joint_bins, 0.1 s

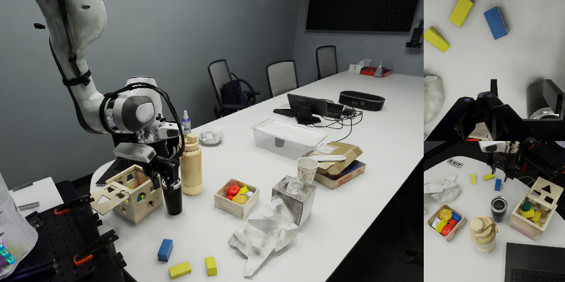R joints -13 13 4 -152 -39 164 12, 404 -43 191, 0 -14 -99, -28 95 -14, 57. Camera 116 -632 675, 57 69 -45, 76 -65 -2

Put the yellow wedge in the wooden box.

123 131 128 129 128 130 120 166
